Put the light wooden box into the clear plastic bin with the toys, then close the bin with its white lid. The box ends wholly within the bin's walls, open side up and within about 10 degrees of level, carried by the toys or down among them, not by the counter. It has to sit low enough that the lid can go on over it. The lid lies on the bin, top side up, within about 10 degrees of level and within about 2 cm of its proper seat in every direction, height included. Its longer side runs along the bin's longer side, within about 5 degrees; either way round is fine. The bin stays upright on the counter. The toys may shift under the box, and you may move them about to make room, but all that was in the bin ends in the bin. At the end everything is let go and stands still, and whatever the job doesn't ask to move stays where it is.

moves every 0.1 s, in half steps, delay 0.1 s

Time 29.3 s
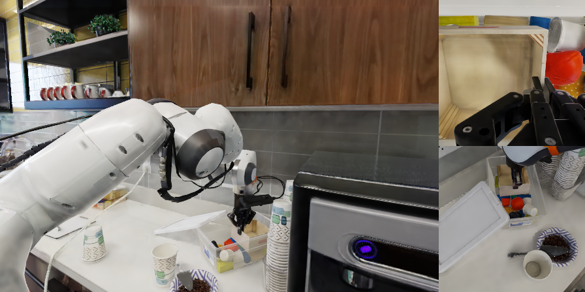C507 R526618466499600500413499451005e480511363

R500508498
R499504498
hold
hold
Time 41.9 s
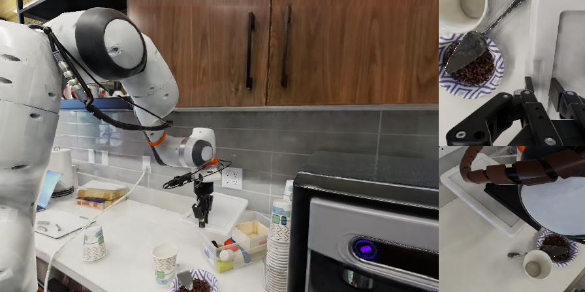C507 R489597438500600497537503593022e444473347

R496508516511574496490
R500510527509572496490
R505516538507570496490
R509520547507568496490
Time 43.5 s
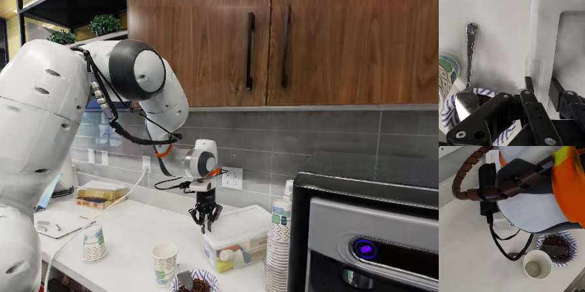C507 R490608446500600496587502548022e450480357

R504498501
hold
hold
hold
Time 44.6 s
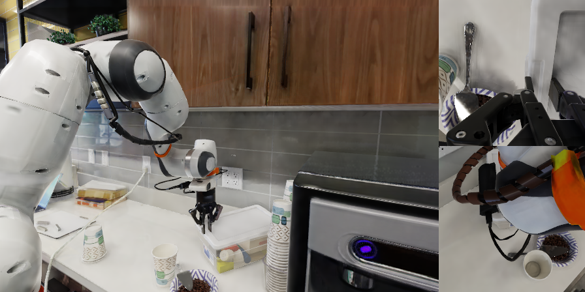C507 R490608446501600496588501547022e450480357

R501512502502500500528
R501510504502500500520
R499498504502500500510
R497488505
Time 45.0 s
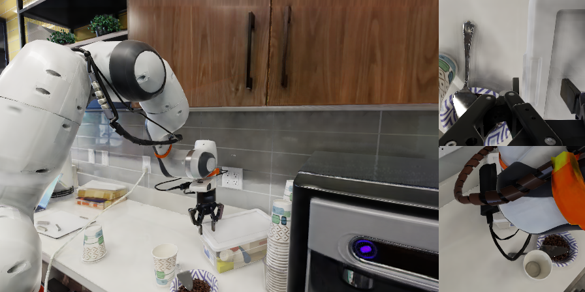C507 R490608446501600496588501547049e450480357

R497460503502500500538
R495434503502500500538
R499412471500500502539
R499398436497500503531
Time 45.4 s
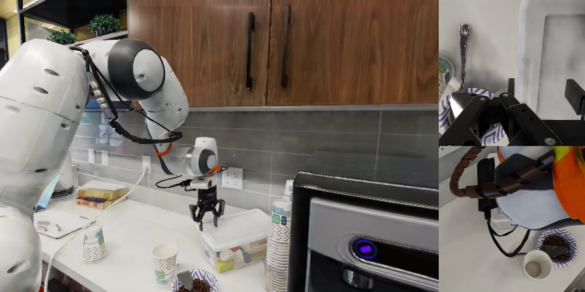C507 R492604448503600498588499547062e449479356

R500400393497498505521
R505406357499496506512
R496438376499496506500
R487464407499496506500
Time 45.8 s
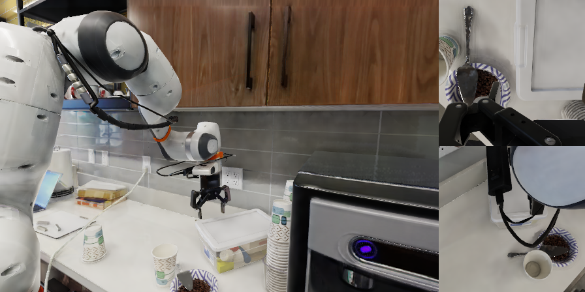C507 R496591439504600497589498546088e443473348

R474486443498496508500
R471500466498496508500
R475504476498496508500
R478502478498496508500
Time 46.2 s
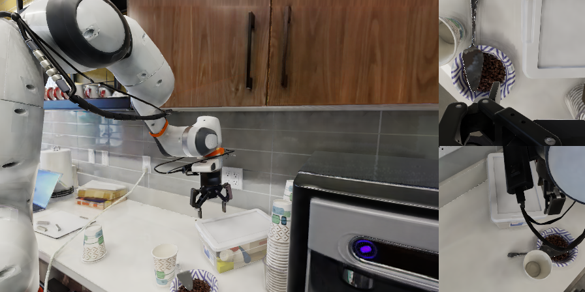C507 R496588432504600497589498546088e439470342

R484498482499496506500
R489494487
R496494493
R499496498
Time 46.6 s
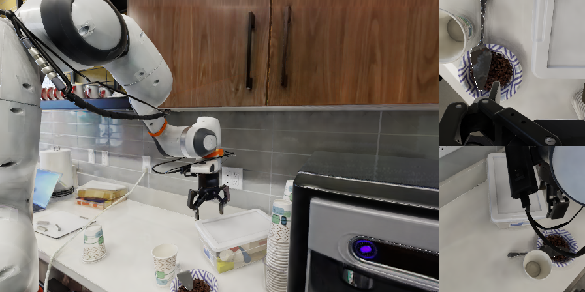C507 R494588430501600496588501547088e438469341

hold
hold
hold
hold
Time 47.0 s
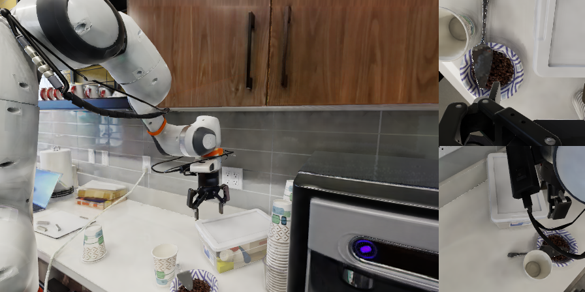C507 R493587429501600496588501548088e438469340

hold
hold
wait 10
R501498502
R501498502
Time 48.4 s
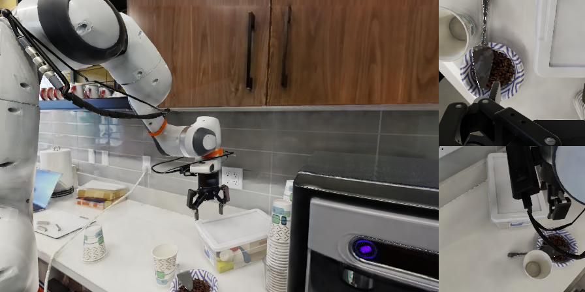C507 R493588429501600496588501548088e438469340

hold
hold
hold
hold
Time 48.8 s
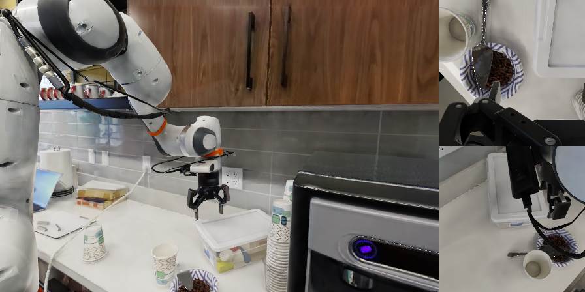C507 R493588429501600496588501548088e438469340

hold
hold
hold
hold
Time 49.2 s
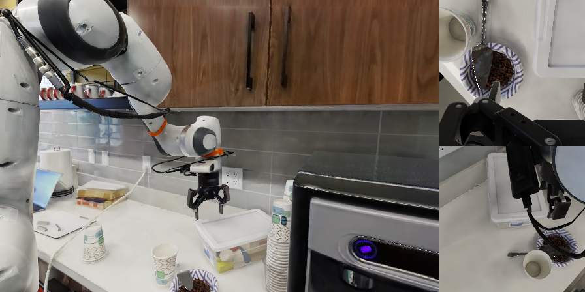C507 R493588429501600496588501548088e438469340

done
